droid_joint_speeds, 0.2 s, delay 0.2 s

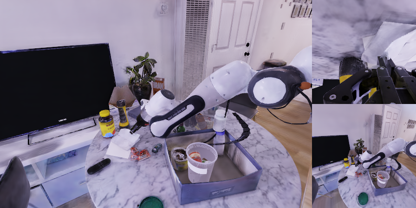R joints 5 78 12 -55 -9 174 -9, 874 199 54, 59 22 -77, -34 94 0, 8. Camera 238 598 591, 66 -61 -45, -69 -72 -3

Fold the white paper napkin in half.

[0.00, 0.00, 0.00, 0.00, 0.00, 0.00, -0.01, 1.00]
